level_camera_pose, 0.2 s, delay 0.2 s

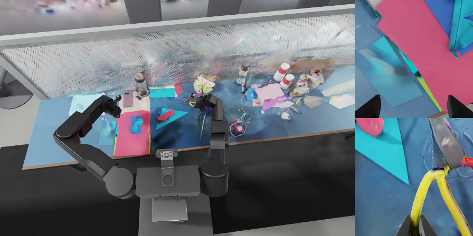R 108 1200 754, -51 82 24, 41 -1 91, 9. L -447 1130 649, 0 100 0, 88 0 -47, 64. Camera 1314, -2 88 48, 100 2 0
R527800439449582524541499591009 L388783412500600500588500453064

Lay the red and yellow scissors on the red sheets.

R521796431454586523545501589000 L388783412500600500589501454064
